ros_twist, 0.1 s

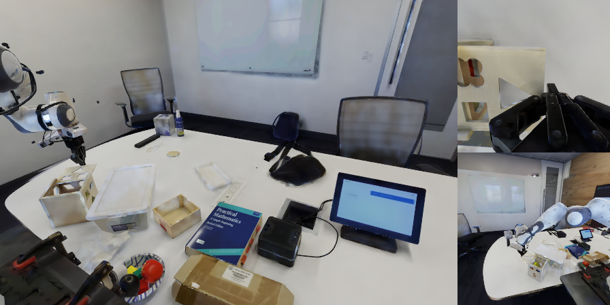R 534 512 118, 0 -1 -100, 73 68 -1, 0. Camera 47 -533 647, 78 42 -46, 47 -88 -3

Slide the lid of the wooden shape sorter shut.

twist: {linear: {x: -0.061, y: -0.059, z: -0.003}, angular: {x: 0.00, y: 0.00, z: 0.00}}
gripper: {position: 0.000}
